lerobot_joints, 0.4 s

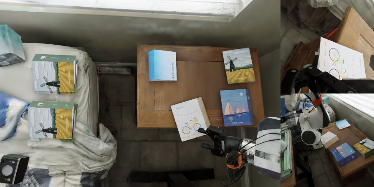R joints -43 29 19 -149 79 142 -47, 351 -2 60, 25 68 -69, 75 31 59, 87. Camera 427 323 876, 15 -9 -98, -5 -100 8
{"j1.pos": -43.2, "j2.pos": 29.3, "j3.pos": 18.8, "j4.pos": -149.2, "j5.pos": 79.2, "j6.pos": 141.8, "j7.pos": -46.6, "grip.pos": 100}

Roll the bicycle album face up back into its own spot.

{"j1.pos": -49.8, "j2.pos": 40.0, "j3.pos": 17.7, "j4.pos": -152.7, "j5.pos": 128.7, "j6.pos": 135.0, "j7.pos": -93.3, "grip.pos": 100}
